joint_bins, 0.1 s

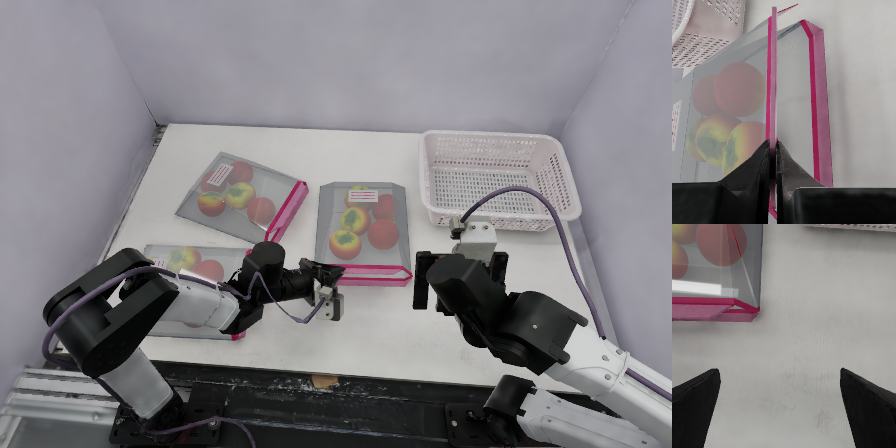R joints 51 44 43 -46 40 34, 202 -205 182, 82 0 -57, 0 -100 0, 88. L joints -41 97 29 47 29 60, 277 -14 82, 30 -90 -31, -69 2 -72, 3. Camera -129 -27 838, 57 3 -82, 1 -100 -3

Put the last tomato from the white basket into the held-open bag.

128 128 128 128 128 128 249 129 127 128 128 128 128 117
